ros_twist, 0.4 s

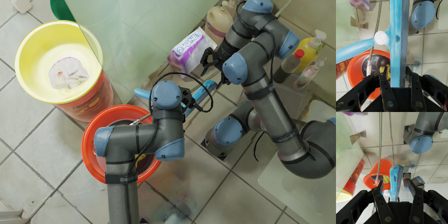R 159 -318 478, 4 52 -85, -100 7 0, 66. L 177 -93 447, 0 0 -100, -100 7 0, 47. Camera 9 110 1427, 19 -24 -95, -78 -63 0

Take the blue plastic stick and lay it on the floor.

right_twist: {linear: {x: 0.007, y: 0.054, z: -0.082}, angular: {x: 0.00, y: 0.00, z: 0.00}}
right_gripper: {position: 0.066}
left_twist: {linear: {x: 0.000, y: 0.000, z: 0.000}, angular: {x: 0.00, y: 0.00, z: 0.00}}
left_gripper: {position: 0.007}
